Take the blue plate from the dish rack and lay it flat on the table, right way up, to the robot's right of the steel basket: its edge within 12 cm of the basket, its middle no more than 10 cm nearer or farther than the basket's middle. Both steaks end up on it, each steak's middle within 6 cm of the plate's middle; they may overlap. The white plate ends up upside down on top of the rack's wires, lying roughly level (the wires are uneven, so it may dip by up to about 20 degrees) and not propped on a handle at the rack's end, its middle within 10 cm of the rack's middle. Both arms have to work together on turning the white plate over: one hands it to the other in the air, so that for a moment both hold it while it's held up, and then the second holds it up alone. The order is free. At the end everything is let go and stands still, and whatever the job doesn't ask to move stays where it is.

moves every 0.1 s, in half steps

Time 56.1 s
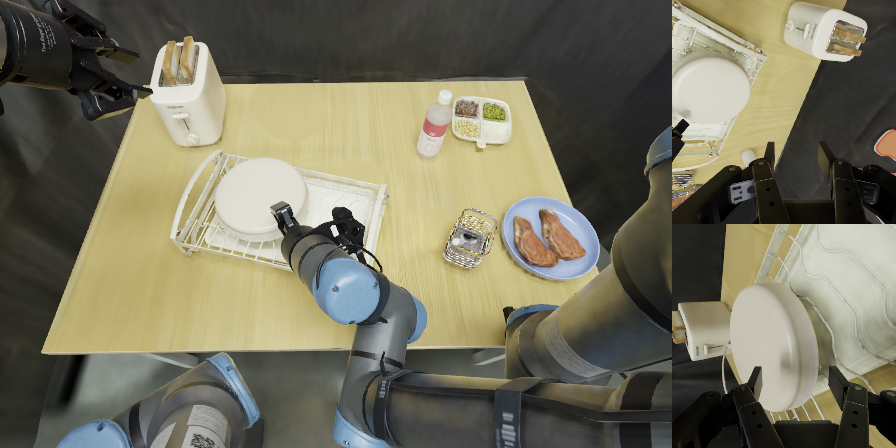C561 R473653336461565565533576444067 L430582358529573562469446578045

R527402455
R527404455
R522422465
R516442473
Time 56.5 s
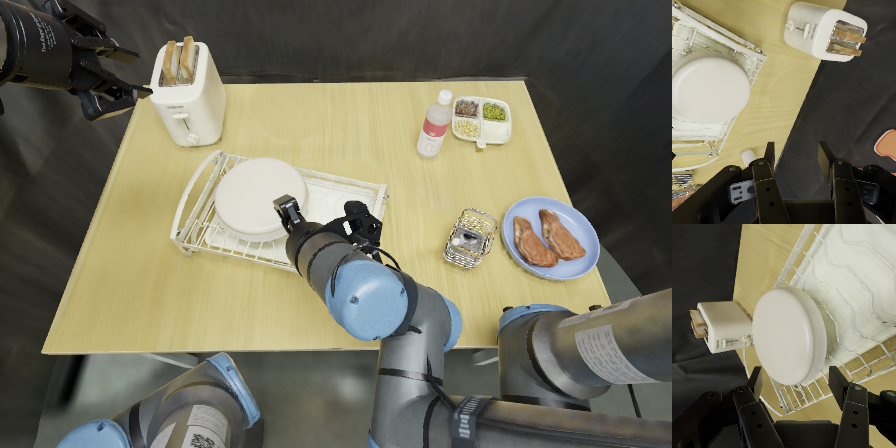C561 R477637328461565565533576444067 L430582358529573562469446578045

R508472488
R502486494
hold
hold
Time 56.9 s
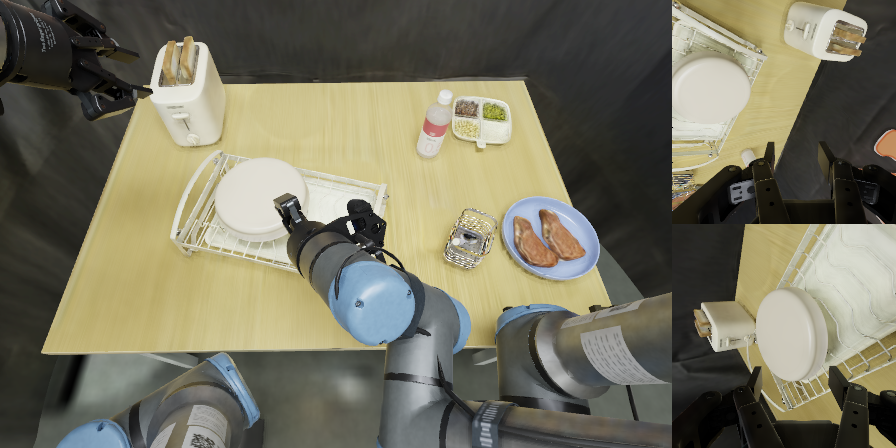C561 R478634327461565565533576444067 L430582358529573562469446578045

hold
hold
hold
hold
